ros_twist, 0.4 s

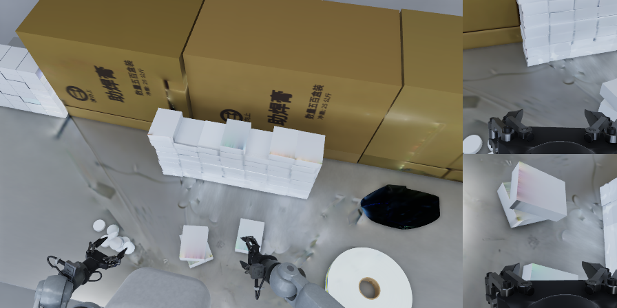R 388 -109 164, 40 53 -75, 82 15 55, 89. L 296 343 220, 79 -19 -58, -24 -97 -1, 89. Camera 7 -169 1511, 50 12 -86, 22 -98 -1

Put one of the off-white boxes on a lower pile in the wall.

right_twist: {linear: {x: 0.008, y: 0.155, z: 0.017}, angular: {x: 0.25, y: -0.09, z: 0.12}}
right_gripper: {position: 0.089}
left_twist: {linear: {x: 0.000, y: 0.000, z: 0.000}, angular: {x: 0.00, y: 0.00, z: 0.00}}
left_gripper: {position: 0.089}
